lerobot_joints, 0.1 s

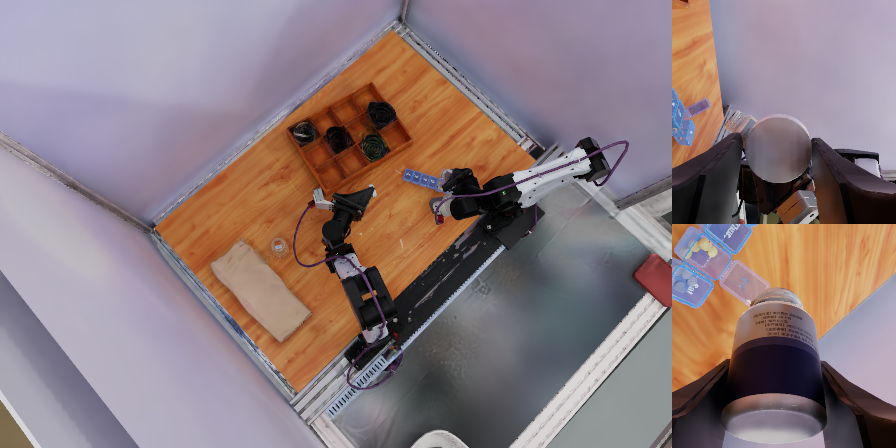R joints 66 61 44 -58 40 -22, 176 -208 137, 66 -9 -74, 74 -10 67, 49. L joints -19 102 38 63 48 -90, 325 33 182, 39 -92 -1, 2 0 100, 38. Camera 90 399 1467, 17 -17 -97, -68 -73 1
{"right_j1.pos": 65.6, "right_j2.pos": 60.7, "right_j3.pos": 43.5, "right_j4.pos": -57.9, "right_j5.pos": 40.0, "right_j6.pos": -22.5, "right_grip.pos": 55, "left_j1.pos": -19.0, "left_j2.pos": 101.7, "left_j3.pos": 37.9, "left_j4.pos": 63.0, "left_j5.pos": 48.3, "left_j6.pos": -89.5, "left_grip.pos": 43}

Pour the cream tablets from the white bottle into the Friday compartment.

{"right_j1.pos": 69.3, "right_j2.pos": 59.5, "right_j3.pos": 41.3, "right_j4.pos": -57.2, "right_j5.pos": 41.8, "right_j6.pos": -18.0, "right_grip.pos": 40, "left_j1.pos": -19.0, "left_j2.pos": 101.7, "left_j3.pos": 37.9, "left_j4.pos": 63.0, "left_j5.pos": 48.3, "left_j6.pos": -89.5, "left_grip.pos": 29}
